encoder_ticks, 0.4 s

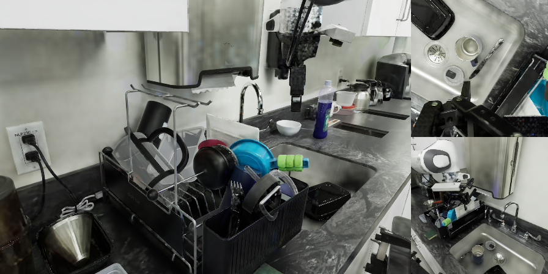R joints -13 -13 4 -137 -7 123 -25, 444 -95 439, -3 -11 -99, -31 95 -10, 88. Camera 244 572 594, 54 -77 -34, -82 -58 0
1897,1895,2095,485,1971,3443,1764,88

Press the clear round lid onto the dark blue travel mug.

1747,2184,2147,529,1849,3721,1556,88
